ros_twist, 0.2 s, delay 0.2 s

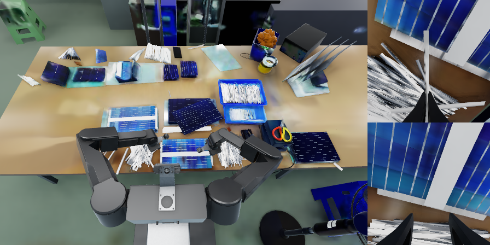R 371 -244 46, 0 0 -100, 94 33 0, 41. L 393 121 51, 0 1 -100, -90 -44 0, 2. Camera -132 -44 1197, 53 -2 -85, -2 -100 1

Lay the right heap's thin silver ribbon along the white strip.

right_twist: {linear: {x: -0.006, y: -0.042, z: 0.013}, angular: {x: 0.04, y: -0.01, z: 0.40}}
right_gripper: {position: 0.036}
left_twist: {linear: {x: -0.014, y: -0.129, z: -0.006}, angular: {x: -0.01, y: 0.01, z: -0.40}}
left_gripper: {position: 0.000}
